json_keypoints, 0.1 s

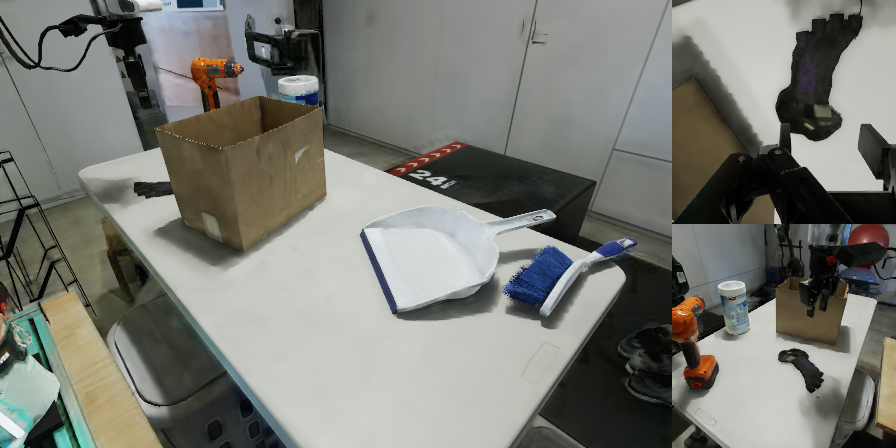R 417 327 222, 0 -3 -100, 31 95 -3, 53. Camera 144 -595 438, 56 63 -54, 73 -68 -3
{"arm": {"points": [416.6, 330.7, 342.1, 405.6, 292.1, 223.2, 428.4, 361.8, 221.1]}}

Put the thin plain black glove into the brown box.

{"arm": {"points": [410.7, 343.6, 339.1, 396.0, 309.8, 219.2, 425.7, 376.4, 219.0]}}
